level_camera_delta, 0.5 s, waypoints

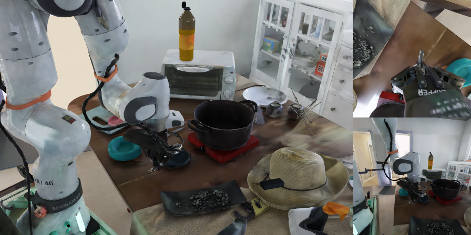R -65 716 895, 0 100 0, -86 0 52, 15. Camera 763, 0 50 86, 100 0 0

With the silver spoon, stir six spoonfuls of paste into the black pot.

R496521496498499501485
